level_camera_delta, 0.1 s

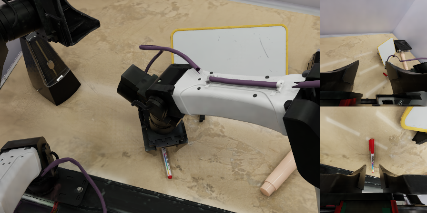R 15 658 285, -2 98 18, 98 -1 20, 41. L -157 412 459, 71 16 69, 70 -29 -65, 89. Camera 696, 1 86 52, 100 -1 0

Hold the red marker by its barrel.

R502515498500499500499 L500500500500500500500
